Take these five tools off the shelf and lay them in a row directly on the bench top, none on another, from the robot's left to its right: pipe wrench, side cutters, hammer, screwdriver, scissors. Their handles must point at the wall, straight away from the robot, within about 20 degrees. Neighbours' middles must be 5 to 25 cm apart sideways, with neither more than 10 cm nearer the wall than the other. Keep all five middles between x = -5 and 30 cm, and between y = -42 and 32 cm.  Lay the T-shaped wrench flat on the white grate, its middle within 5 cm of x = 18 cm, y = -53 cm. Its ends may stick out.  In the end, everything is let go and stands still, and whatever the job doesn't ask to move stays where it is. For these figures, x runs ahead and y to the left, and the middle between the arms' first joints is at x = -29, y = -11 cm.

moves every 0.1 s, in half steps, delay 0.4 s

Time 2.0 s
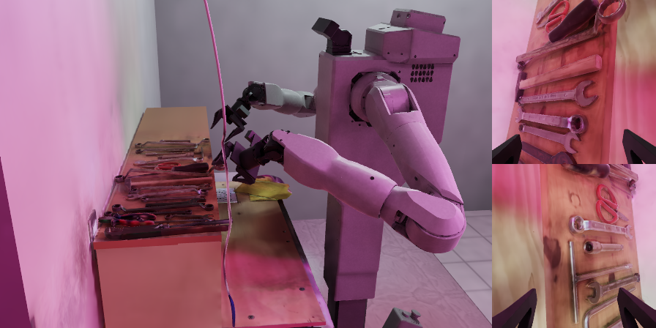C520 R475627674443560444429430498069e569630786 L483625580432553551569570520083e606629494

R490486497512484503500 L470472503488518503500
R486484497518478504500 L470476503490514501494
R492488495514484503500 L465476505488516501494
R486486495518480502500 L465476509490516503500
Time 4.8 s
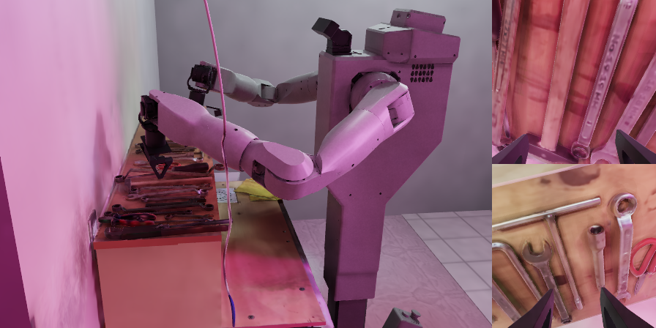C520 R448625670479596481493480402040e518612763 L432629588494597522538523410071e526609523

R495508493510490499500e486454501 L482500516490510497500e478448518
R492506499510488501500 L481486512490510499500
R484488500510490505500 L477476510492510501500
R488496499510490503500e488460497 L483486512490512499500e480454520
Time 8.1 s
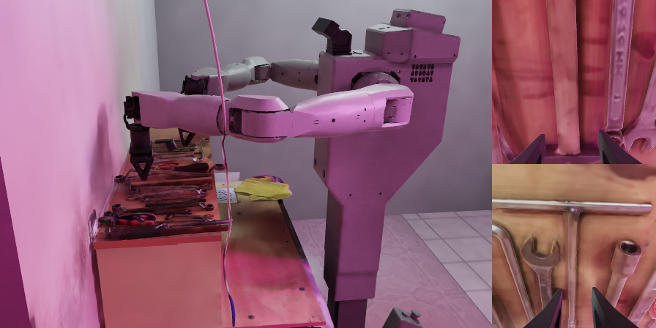C520 R444635671482598498513500401025e512587763 L422635592501600499517499402043e513581534

R500512500e498488500 L500514498
R498506502 L502518498
R492500499 L502520498
R496504500 L502518498
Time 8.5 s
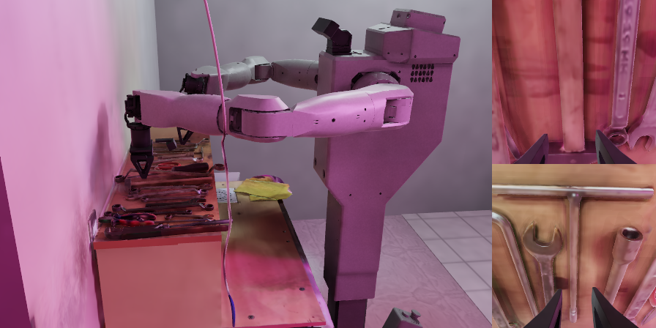C520 R442634671479598496512499401025e512587764 L422635593500600500517500401038e513581534

R498508500 L502516498
R498512500 L502516498
R498512500 L502512498
R500512498 L502516498
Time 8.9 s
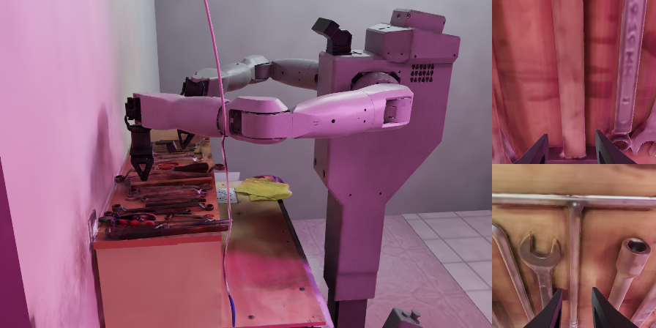C520 R442637671479598497512500401025e512586764 L422637593499600500517500401038e513582534

R500514498 L500520498
R500512498 L500518496
R500514500 L502518498
R498514500 L502520498
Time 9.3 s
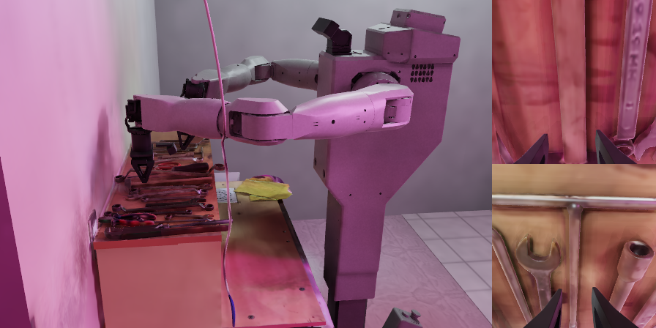C520 R442638671479598497512499401025e512587764 L422639593499600500517500401038e513583534

R498512500 L502518498
R500514498 L500518496
R500516498 L500520498
R500514500 L500518498
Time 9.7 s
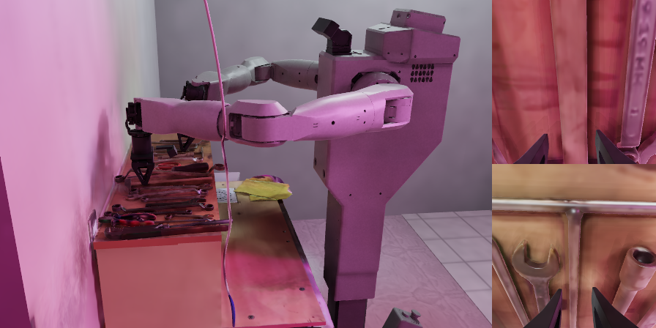C520 R442640671478598497512499401025e512588764 L422641593499600500517500401038e513584534

R500514500 L502520498
R498514500 L502520496
R498512498e498518496 L502518496
R498518500e500520496 L502522496
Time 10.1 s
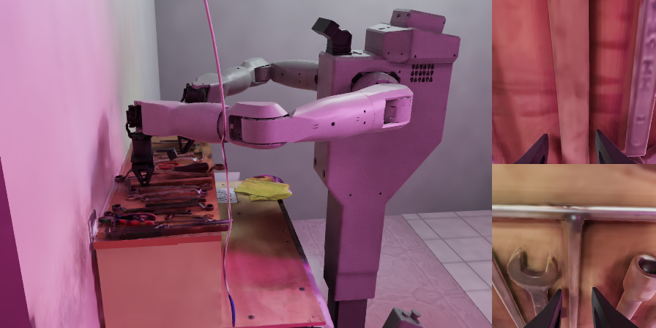C520 R442643671478598497512499401025e512589764 L422643593499600500517500401038e513585534

R500500500 L500500500
R500500500
hold
L500504498
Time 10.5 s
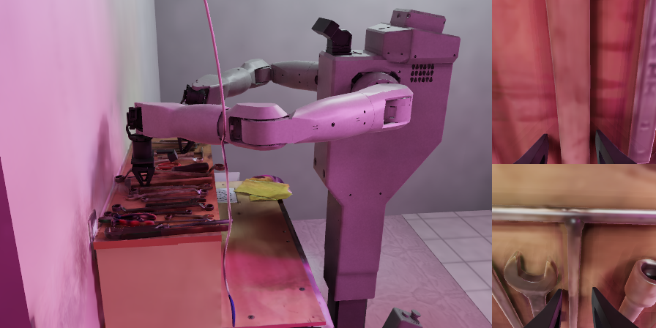C520 R442644671478597496512499401025e512590764 L422644594499600500516500401038e513586534

R500502500500500502475 L500504498500500500461
R500502500500500502475 L500504498500500500461
R500494498500500500489 L500494500500500500477
R500488498500500500493 L500488498500500500478
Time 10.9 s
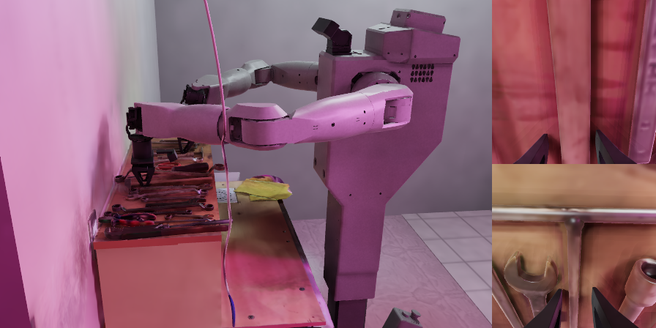C520 R442643671478598496512499401025e513591764 L422644594499600501517501401038e513586534

R500462500500500500493 L500462500500500500478
R500438500500500500493 L500440500
R494414499 L496412500
R490400497 L492394501
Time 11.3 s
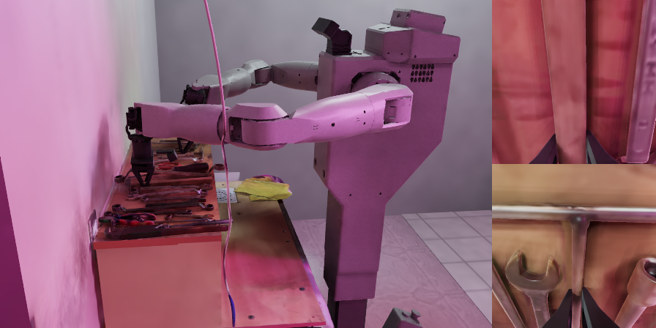C520 R441643671478597497512499401008e512590764 L422644593499600500517500401022e513585534

R492432497 L490422503501500506490
R494470497 L492460503
R498496500 L496490500
hold
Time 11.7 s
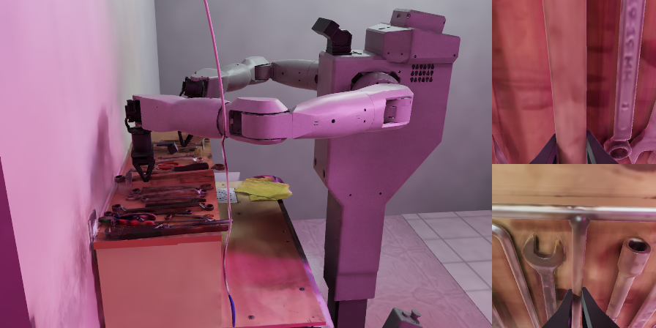C520 R442636672480598498511500401008e512587764 L423638593502600499517499402022e513582534

hold
R498494500
R498494500 L498494500
R498494500 L498494502
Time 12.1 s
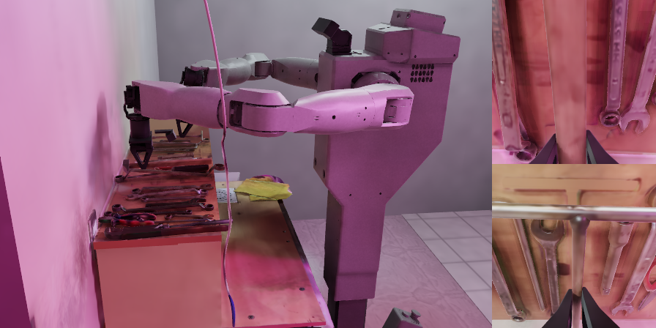C520 R441628671479598497511499401008e512583764 L422628593500600500517500402022e513577534

R498496500 L500494502
L500494500
hold
hold
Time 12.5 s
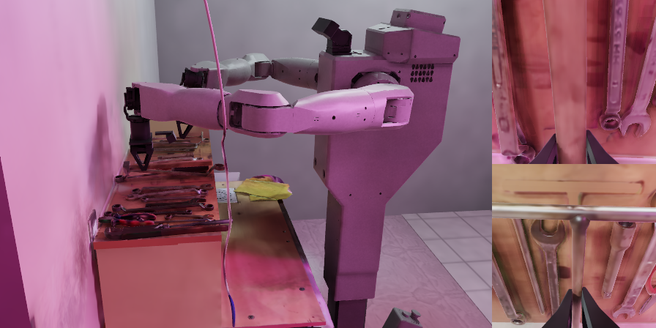C520 R442628671479598497511499401008e512584764 L422629593500600500517500402022e513578534

hold
hold
hold
hold
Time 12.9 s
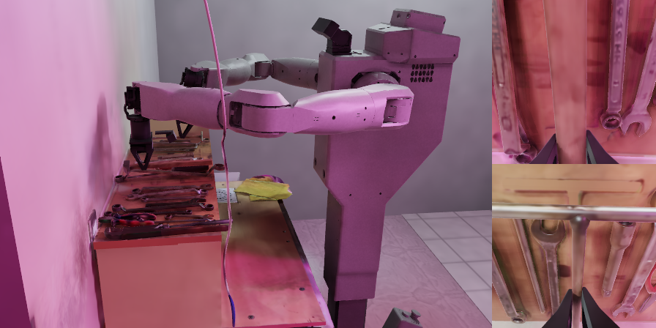C520 R441628671479598497511499401008e512584764 L422629593500600500517500401022e513578534

R521496508496502500493 L528494499502488498490
R539492514494504501493 L558488500507474495490
R538492518496504502493 L557486496507476495490
R538494522496504500493 L556484488504478496490
R544492521494506499493 L563486490504476496490
R549490517494506501493e537484536 L571486495505476494490
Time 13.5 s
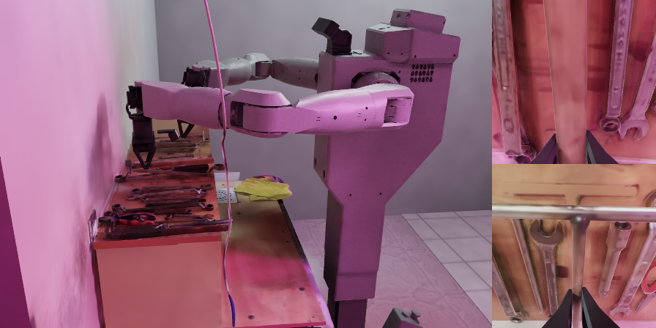C520 R444627671478597496512498401008e513584765 L426628594501600501523501403022e514577531

R548492521496506502493e539484536 L571486495505476494490
R548488523496506502493 L571486495504476496490
R550488521494506501493 L573486493504474496490
R532494517 L545492492502484496490
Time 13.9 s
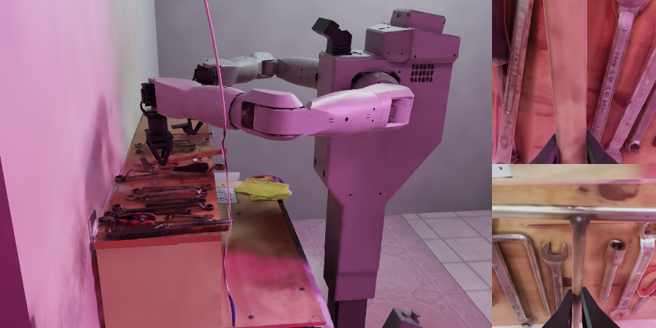C520 R452625674477597493509495401008e519583771 L438625594503600506540504408022e521576522

R535496516496504502493 L547494495504486496490
R545496517496506502492 L559494498504478496490
R558494520496506500492 L576492500506476497490
R534496518 L547496495504484498490
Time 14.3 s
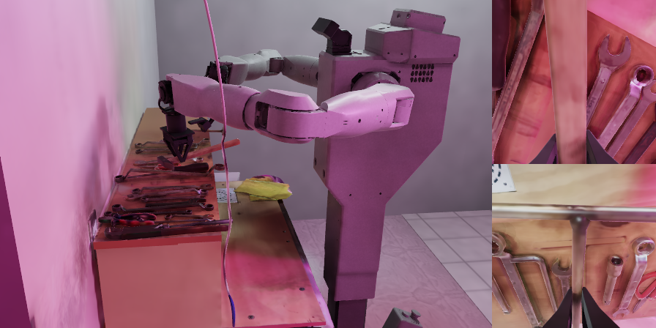C520 R462623678476597491506492401008e526581778 L452622593505599509555504417022e528575514

R535496516498506502493 L545498492504484496490
R547498517498506502493 L559502494504478496490
R560498520496506502492 L578502500507476495490
R536498518498506500493 L549502495504484496490
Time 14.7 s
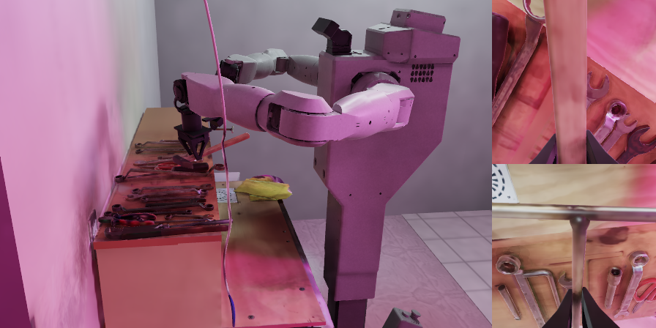C520 R471622680475596489504489401008e533581783 L464621593506599512566505425022e535575508

R534500518498506500492 L545508494504484498490
R545502515498508500493 L555512495504478498490
R558502520498508500493 L579516498505478492490
R537502516500506500493 L549514493503486494490
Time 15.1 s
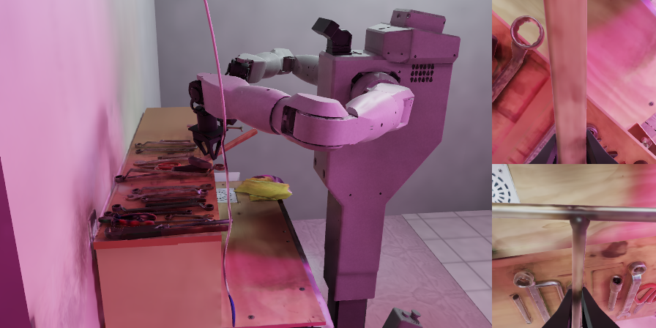C520 R480622683473596488500488401008e539581787 L476621593507598516576505436022e542576502

R533506515500508500493 L543524492504484496490
R541510516500510500493 L551534493504476496490
R554514522502510498492 L573542493505476492490
R536512518502508498492 L551532493505486492490
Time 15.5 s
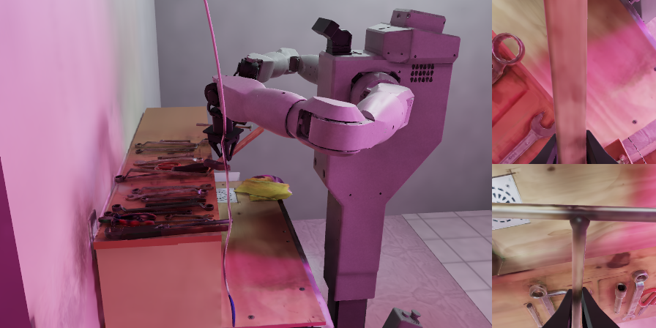C520 R488622686473595488496487401008e546582791 L487622592506598519584505447022e550577496

R529518515500508496493 L537542492505484494490
R534526518502510496492 L539556492505476494490
R542532522503512494492 L553566491505474492490e554544479
R531524515503508494493 L543548490503486490490e537538488
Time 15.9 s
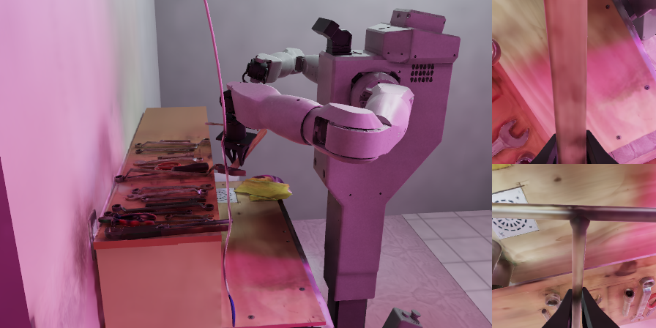C520 R496622689471595491491488401008e552582794 L496626591505597523591505460022e559579492

R518530516503510494493 L533556493505482494490e537536488
R518542520503512492493 L533568493505476494490
R524552524505512488492 L541576488505474490490
R518536518503510492492 L533554491503486490490
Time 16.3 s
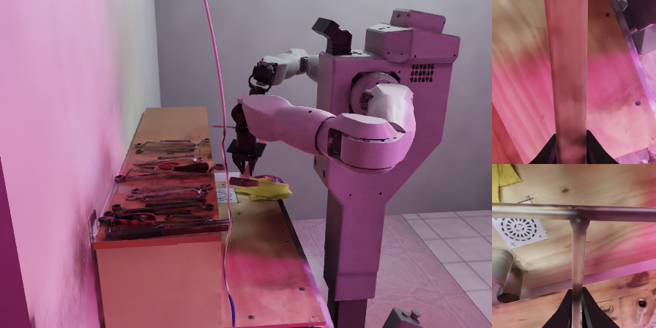C520 R501626692472596493485489402008e557583796 L502633590503597526596505471022e566583489

R508540517503510492492 L527554493503486492490
R502554522503512490493 L523562494505478494490
R503568526503514486492 L531576493507474493490
R502546518503510490492 L533558491505484490490
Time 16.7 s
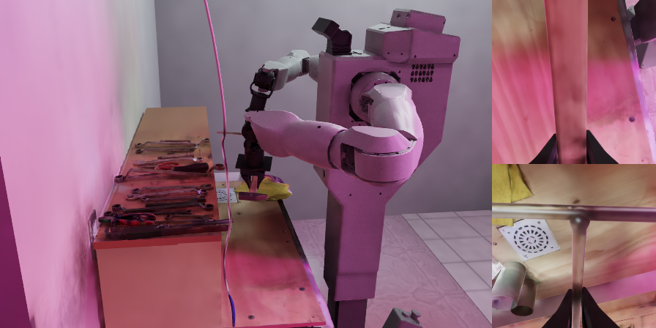C520 R505634696477597498477492403008e560585797 L508645588501596530599503488022e574589487

R498544520503510492493 L529558493503484492490
R491556525503514492492 L521562494505478494490
R495568528503516488493 L525572492505476492490
R495568530503516488493 L535578493505470486490
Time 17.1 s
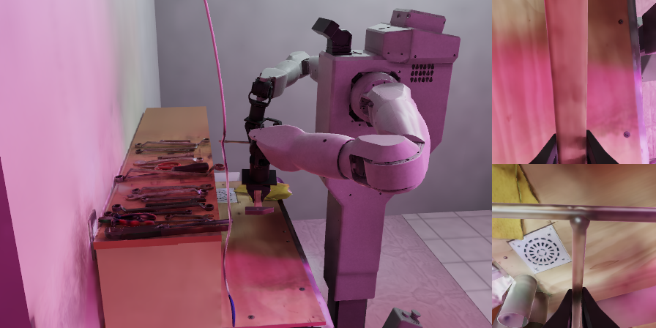C520 R505643700483598501470496405008e561586797 L511655587498594533600501502022e580593485

R491564527501518492493e504522498 L529578495505464488490
R487564529501520494492e504524498 L528578497505462486490e528530501
R485576533501522492493e504526498 L530578497505462486490e526530503
R488594539501526490492 L530582501505458486490e520532504
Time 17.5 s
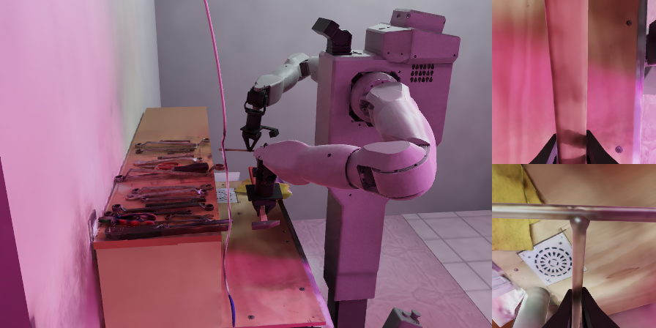C520 R504654705488599505462500408008e562588797 L513666585495593535598499518022e585595485

R482598542503526492492 L536592500504454482490
R480582536502520496493 L538586504502454480490
R482566522500516500492 L535572510502460480490
R476562522500514502492 L526554519502466484490
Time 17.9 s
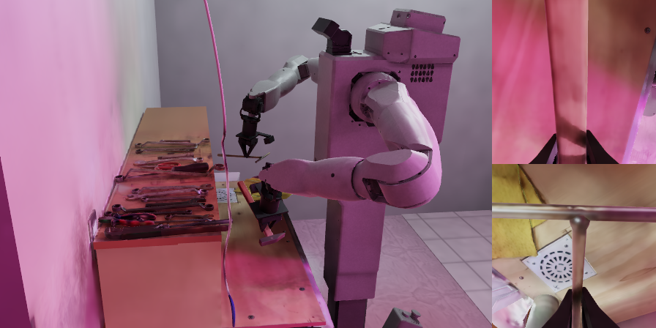C520 R500662709490599505452500412008e562591797 L515678584490593536591494541022e589600485

R478564522502514502492 L516544522501466486490
R478566522502512502492e493532491 L518542524500466484490
R478566520502510502493e493536491 L517538528500464484490
R472574521502508504492e489538489 L514530536500464484490
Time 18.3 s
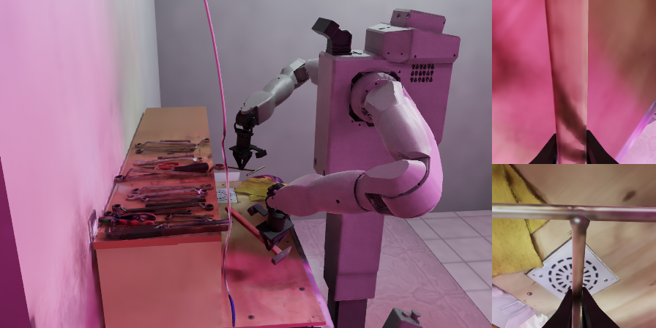C520 R494677716491599507441500420008e561594796 L520692583489594532571485568022e591605486

R474588523502508502492e485538486 L512526539498466484490e460530518
R473586527504508502493 L508522543498466484490e452528521
R474572521504506502493 L498514544497466486490
R468554523504504502493 L490516543499468488490
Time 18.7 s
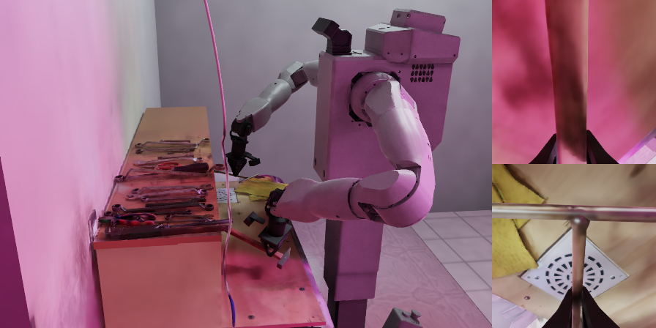C520 R488686719488599508435498424008e560598795 L520699585489596527548482586022e587611488

R466544519502504502492 L498522538499472488490
R478534516 L505522529499480490490
R486528519504502500492 L508522523497482490490
R492526519504504500492 L510524519497482490490
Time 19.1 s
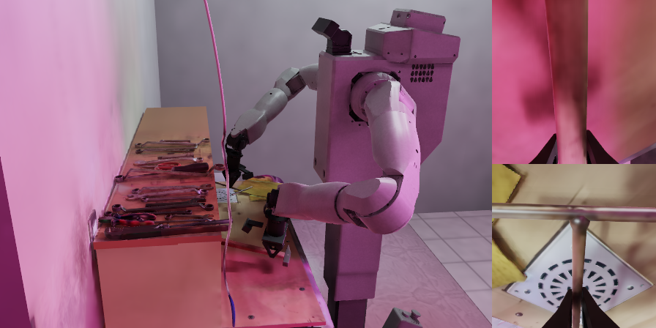C520 R482701725486598511432499427008e557604792 L521703591493597521522481596022e580617492

R492522515 L508522519499484490490e475510514
R497520512 L510518517499486492490e473502509
R499516510500502498492 L503508510498492496490
R504516504 L495504508
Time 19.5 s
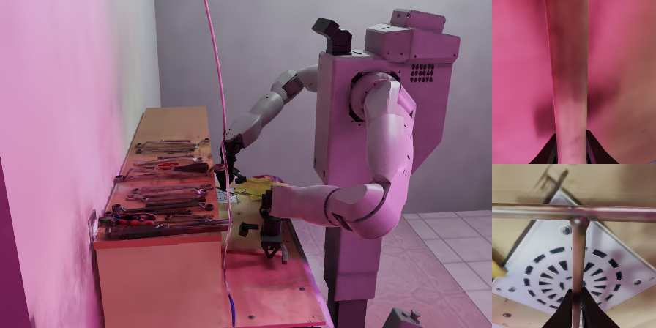C520 R475706729484598513430498428008e554606791 L520707595495598517504483598022e574622495

R506518499 L499512506
R508522497 L507520507
R508522499 L511522509
R508520499 L513520507
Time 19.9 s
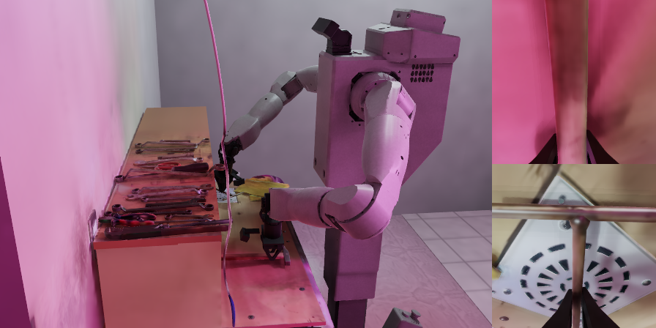C520 R474708731483598514429498429008e553607790 L521710597498599516495484599022e571623497

R506514501 L513514507
R504508500 L513510507
R504506500 L511506507
R504506500 L513506507
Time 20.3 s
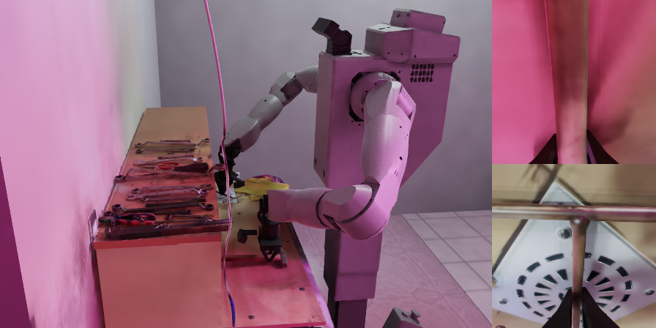C520 R474711731484598514429498429008e553608790 L519711596497599516495484599022e570623498

R504506500 L513506507
R504504500 L509504507
L506502505
L504502502
hold
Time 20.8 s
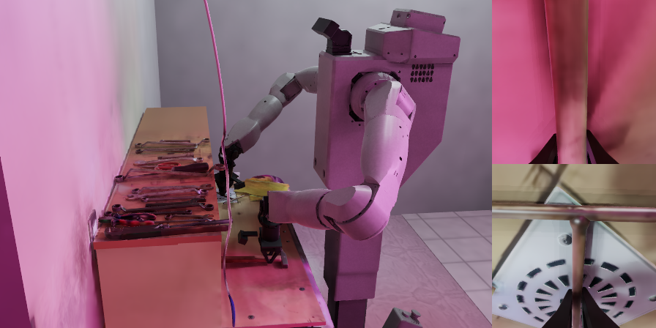C520 R474712731484598514429499429008e553608789 L520712597498599516495484599022e570624498

hold
R500500500500502500520 L502500500500500500518
R500500500502502500520 L502500500500500500518
R502502500500500500516 L500500500500500500516
R500500498
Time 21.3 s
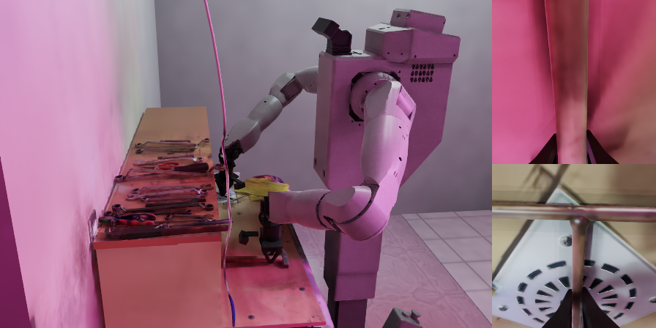C520 R474712731484598514429499429008e553608789 L520713597498599516495484599022e570624498

hold
hold
hold
R500482500 L500482498
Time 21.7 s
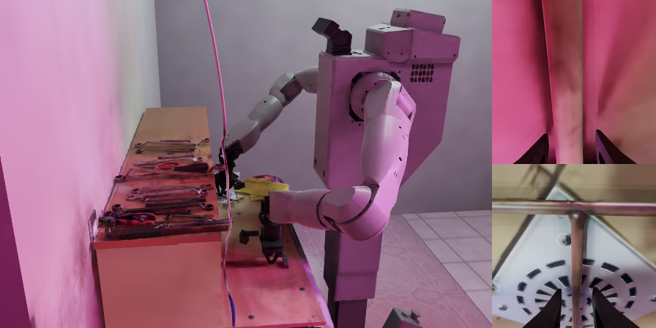C520 R474712731484598514429498430026e553608789 L521712598498599517495483598038e570624498

R500464500 L500464500
R515458491500496500500 L492446495505504507500
R522456486500494502500 L476436483510508517500
R532462477500492500500 L473432473510510519500
R533462471498492500500 L475430471506512517500
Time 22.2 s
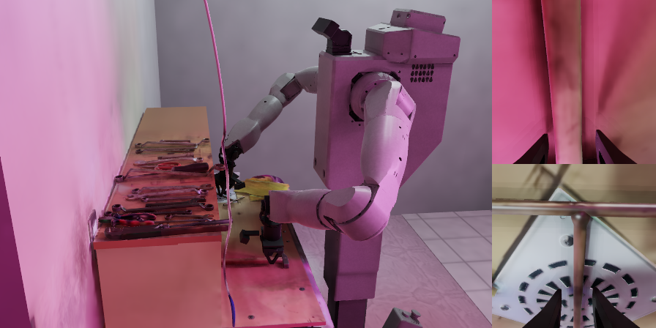C520 R475711731485598514429499430026e553608790 L522711598499599517495483598038e570623497

R523472476498492500500 L480446482505508515500
R517460468498492500500 L474434481502508516500
R519446456498488500500 L472416477502514518500
R514430439494486499505 L463396472500514520506
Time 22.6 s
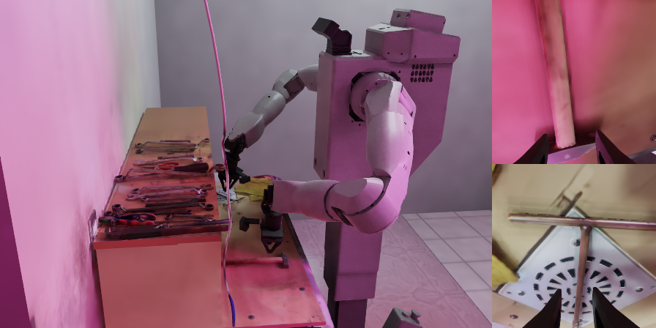C520 R480704727485598513432499426026e556605792 L519700597491597524503476597038e574617493

R509424433494484499505 L453392467496512524506
R503420430494484499500 L459394470494512521505
R501418426492484499500 L461394472494512521500
R498414419492482501500e471510485 L457392472494510521500
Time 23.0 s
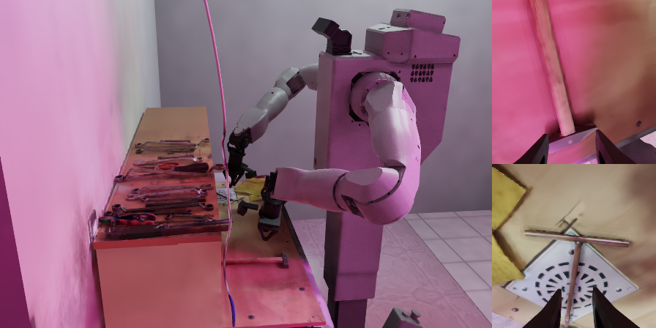C520 R485696719485598511438499422027e556603792 L515685594483595528515474596040e579609489

R496414421492482501500e466512482 L457394472492508521500
R502424420492480497505 L457400472492506521500
R510430423495480493505 L455402471490504521500
R492418421494480501500 L453410467490500519506
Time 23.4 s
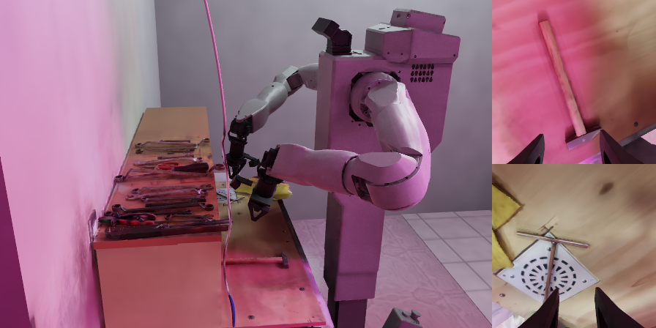C520 R486679706486599506446497416031e553602791 L506665589472592527526481595045e582601486

R484412422492480503500 L453414467492500519506
R489424429494480499500 L453426463492498517505
R489430433494480499500 L452434461492494515500
R488436438494480499505 L448448459493492511500
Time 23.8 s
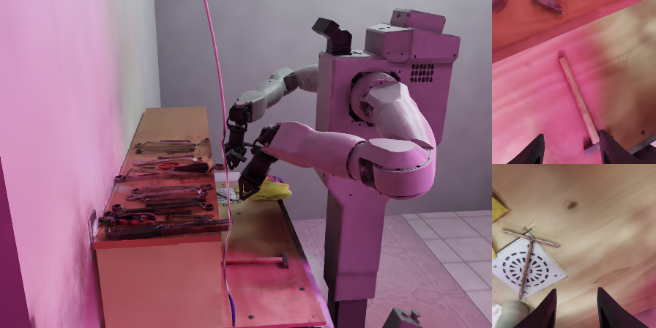C520 R487664692488599500457495410035e545603787 L497645584460589523532490594046e584594485

R487442446496480498505 L448458459495492512500
R483448450496482498500 L448470455495490510500
R481448446494482497500e447472465 L448476453495488508500e496482500
R482450444496482498500e447464463 L449482449497488506505e494480499
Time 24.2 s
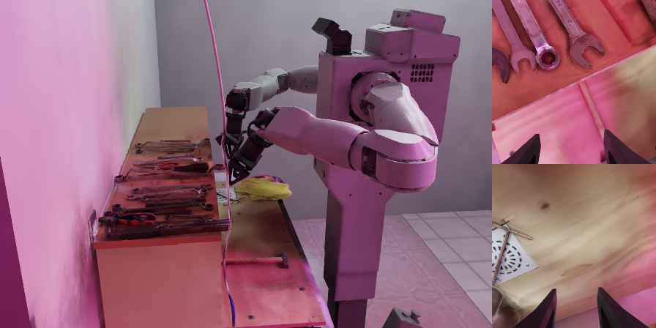C520 R486649678489599494470491405036e534602781 L489632578451585518531498595052e584591484

R476446443496480498500 L443478444497486506505
R470446441496480500500 L442474438497484508505
R470454443496482498500 L449484443498486504500
R470466443496482496506e452460455 L457496443498486502500
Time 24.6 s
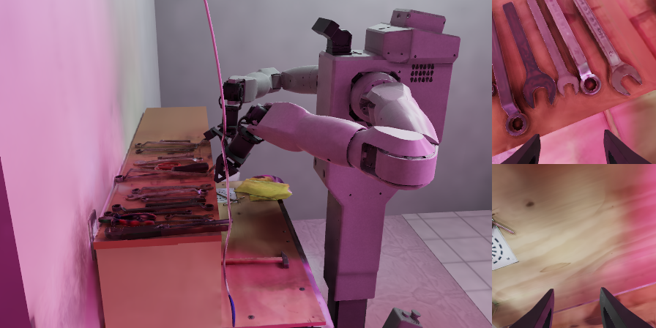C520 R484640668494599490482489402039e525600774 L480628569446583512525502597053e583589484

R466470440494482495506e452450455 L460498442500486502500
R458466439494482497505e453452451 L462500440500484500500
R450462437494482501500 L462502436500484500500
R458476437496482498500 L464502436500486500506
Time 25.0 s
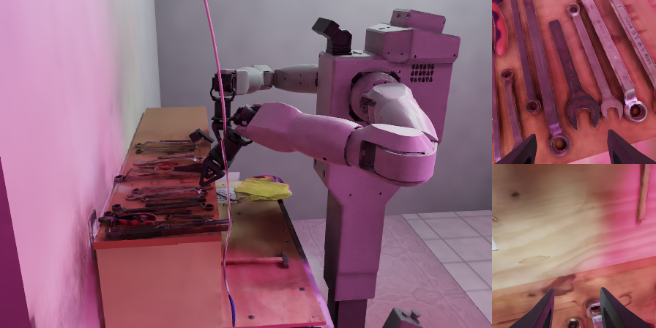C520 R478631658498599487494487401040e515595765 L470626558443582505515504599058e583588484

R462490440497482494500e459470444 L468502438500486500506e498488500
R460498442497482494500e463464444 L470504437500486500500e500488500
R453490443496482498500 L464494434502484502500
R451486443494484499500 L463486432502484504500
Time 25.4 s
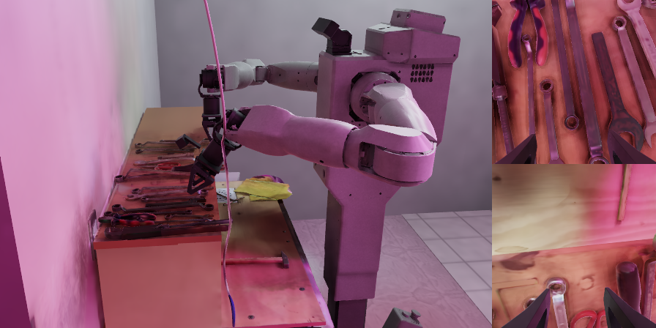C520 R470625647502599484506484402046e506588756 L462626545443582499505505600059e582588484

R463498450494484495500 L472494441502488502500
R478504464496488496500e482472464 L484500462502494500500
R481506472498490496500e485468470 L487500469502494500500
R476496477500490500500 L489500471502494500500
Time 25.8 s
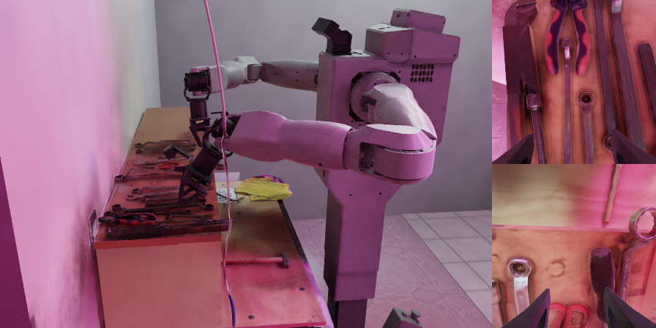C520 R462626636508598483518482403046e499584745 L457628533444582494494504600063e582587484

R477486474496492500500 L489500473502494500500
R484498478496492498500 L490500477
R493500487 L495500487
R495504491498496498500e495490489 L497500492502498500500
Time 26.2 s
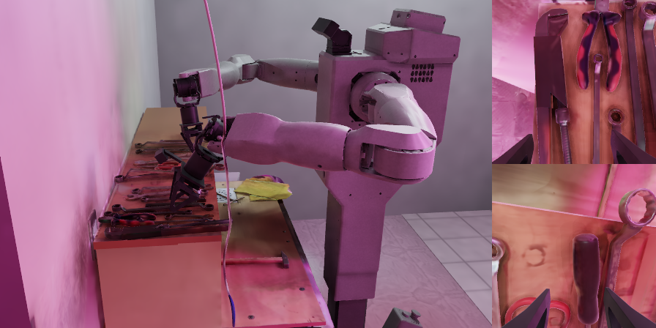C520 R457628630514597482526479406046e496582738 L453628525444582491489503599063e582587484

R493504489498494498500e495490487 L495500489e500488500
R489504489500492498500 L495500485502496500500e500488500
R489500487498492498500 L492490483
R491500487498492498500 L488480483502496504500
